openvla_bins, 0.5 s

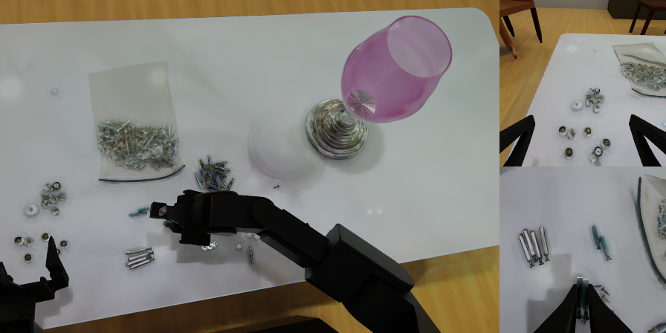R -161 115 859, -71 19 68, 3 -96 29, 11. L -400 144 727, -25 -77 59, 97 -15 21, 99. Camera 920, 18 -30 -94

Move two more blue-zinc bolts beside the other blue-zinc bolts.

90 127 129 133 116 95 0 128 128 128 128 128 128 252
